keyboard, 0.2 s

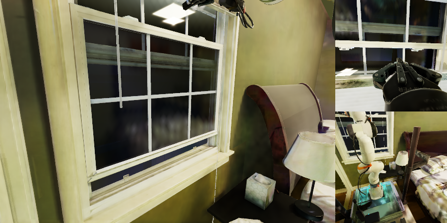R 67 -267 664, -69 25 68, -70 0 -71, 0. Camera 684, 0 20 98, 100 -1 0

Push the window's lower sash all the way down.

> a3 w2
